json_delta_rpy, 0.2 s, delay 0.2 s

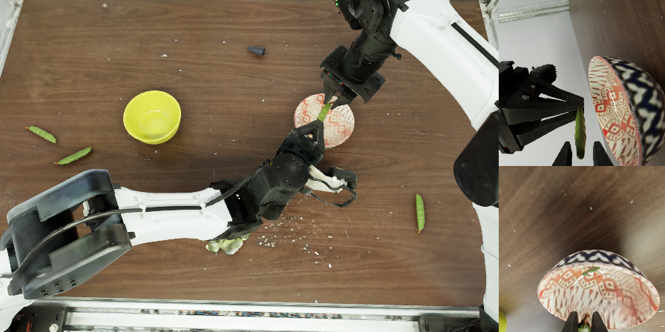R 409 -160 90, -11 25 -96, -63 -77 -13, 9. L 347 -126 94, 84 -49 -23, -11 26 -96, 15. Camera 31 -19 726, 36 2 -93, 3 -100 -1

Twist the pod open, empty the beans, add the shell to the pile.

{"right": {"position": {"x": -0.4, "y": -0.3, "z": -0.6}, "rotation": {"roll": -0.1, "pitch": 0.1, "yaw": 0.0}, "grip": 0.07}, "left": {"grip": 0.07}}
